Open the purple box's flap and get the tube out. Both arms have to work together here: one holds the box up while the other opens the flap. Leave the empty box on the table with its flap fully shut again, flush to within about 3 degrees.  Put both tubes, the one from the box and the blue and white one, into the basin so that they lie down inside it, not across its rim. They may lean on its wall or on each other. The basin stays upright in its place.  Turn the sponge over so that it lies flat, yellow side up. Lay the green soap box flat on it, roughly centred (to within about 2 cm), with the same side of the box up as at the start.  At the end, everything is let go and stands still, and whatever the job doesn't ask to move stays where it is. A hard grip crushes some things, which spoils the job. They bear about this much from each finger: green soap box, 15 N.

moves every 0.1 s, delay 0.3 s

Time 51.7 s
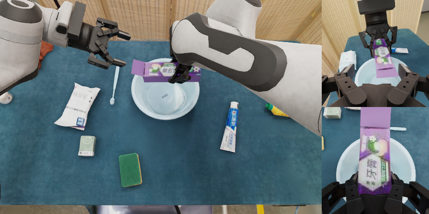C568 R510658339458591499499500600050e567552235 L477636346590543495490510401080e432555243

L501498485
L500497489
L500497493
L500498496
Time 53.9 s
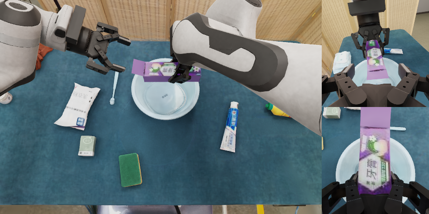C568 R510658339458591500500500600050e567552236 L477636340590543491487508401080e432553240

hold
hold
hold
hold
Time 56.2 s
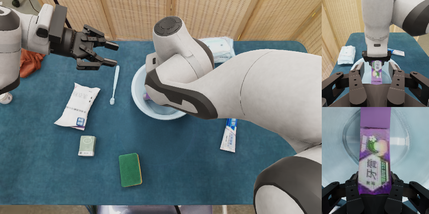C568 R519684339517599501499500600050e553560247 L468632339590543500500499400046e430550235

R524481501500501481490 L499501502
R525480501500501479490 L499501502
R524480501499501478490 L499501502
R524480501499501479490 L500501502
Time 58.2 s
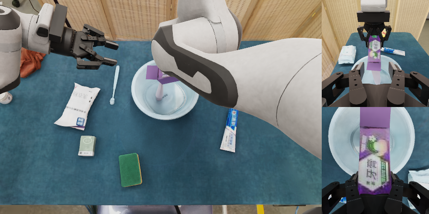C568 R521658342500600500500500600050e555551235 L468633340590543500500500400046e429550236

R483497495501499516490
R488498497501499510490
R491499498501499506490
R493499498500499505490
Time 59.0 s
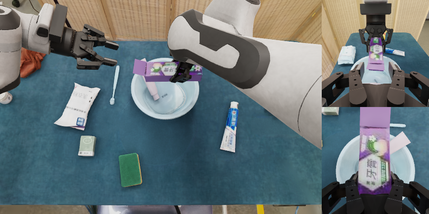C568 R511658340461592500500500600050e560551234 L468633340591542500500499400046e429550236

hold
hold
hold
hold
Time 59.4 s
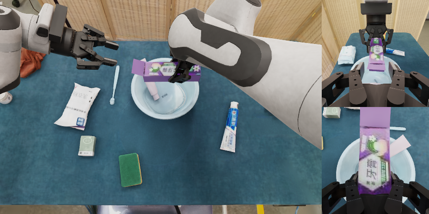C568 R510657340458591500499500600050e560551234 L468633340591542500500499400046e429550236

L514501499500500500462
L529502499500499500462
L543503500500499500465
L552506500500498500480
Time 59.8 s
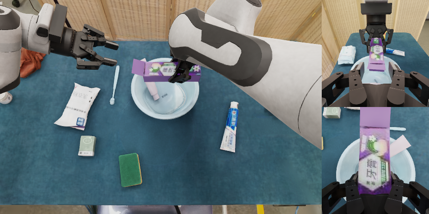C568 R510657340458591500499500600050e560551234 L468633340591542500500499400046e429550236

L542515499500498501494
L528523499499497501500
L509531499499497501500
L497535501499497501500
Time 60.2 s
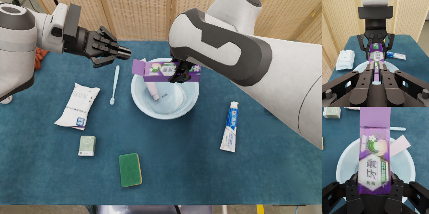C568 R510658340458591500499500600050e560551234 L479633340591541499498501400008e432550236

L492537501500497501500
L491536502
L493534502
L496532501
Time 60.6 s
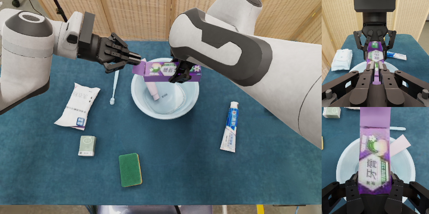C568 R510658340458591500499500600050e560551234 L483639340591541498499499400008e433552238

L500531501
L503531501
R499498500 L507527501
R499497500 L512523501502498502500
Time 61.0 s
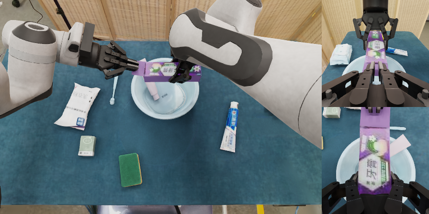C568 R510658340458591500499500600050e560551235 L481648340591541499499498400008e433554242

R499497500 L515517501502498502500
R500497500 L517513501502498503500
R499497500 L518510501501498502500
R499497500 L519508501501498502500
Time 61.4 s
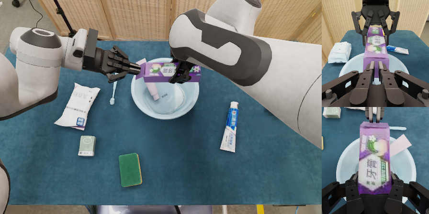C568 R510658339458591499499501600050e560551235 L482653340592540499499498400008e434556244

R498498499 L516507500
R496498499 L514507499
R495498498 L513507499
R495497498 L512507499
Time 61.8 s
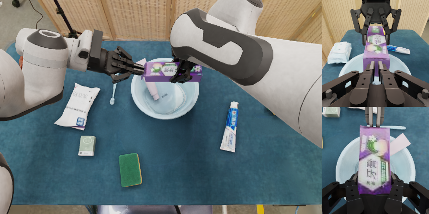C568 R511658340458591500500500600050e560551235 L485654340591541499500499400008e434557245

R495497498 L512507499
R495497498 L512507499
R495498498 L512507499
R495498498 L512507499
R495498498 L504507499
R495498498 L496507499
R495498498 L488507498
R495498498 L481507498
R498498499 L483513497
R502499500 L487519496
R506500501 L498518494
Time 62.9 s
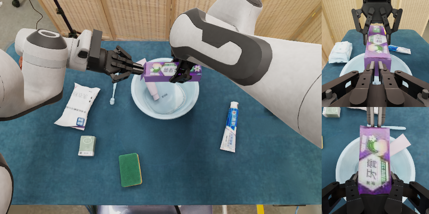C568 R511658340458591500499500600050e560551235 L484654341591541500500499400008e434557245

R507501501 L508515494
R506502501 L514510494
R505502500 L518506496
R502502500 L519504497
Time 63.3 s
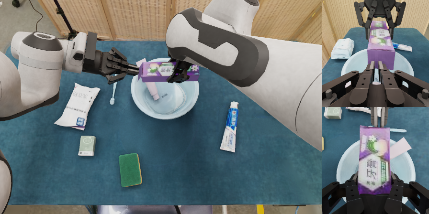C568 R509657339458591499498500600050e559551234 L480657341591541501502499400008e433558246

L520504499
R497501500 L516504499
R496501500 L513504499
R496501500 L510504500
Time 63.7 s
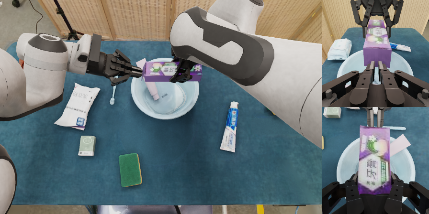C568 R511657340458591499499500600050e560551234 L483658340591541500500498400008e434558247

R496501500 L508504500
R496501500 L508504500
R496501500 L507504500
R496501499 L507504499
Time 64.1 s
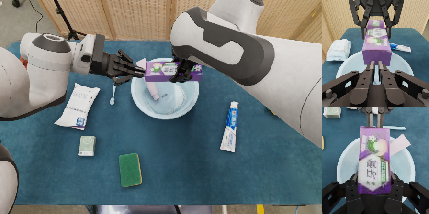C568 R511657340458591499499500600050e560551234 L485658340591541499500499400008e435558247

R496501499 L507503498
R495501499 L507503498
R517506503501504500490 L489503498501500502538
R538510507501509500490 L471503498501500502538
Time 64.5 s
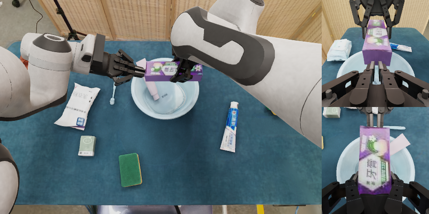C568 R511657340458591500500500600050e560551234 L485658340591541500500499400008e435558247

R567516513501516500490 L457504497506501508536
R592520516500520500490 L446504496512503514524
R605522517500522500490 L459503493519507523512
R608523517500523500490 L479498491523509529500
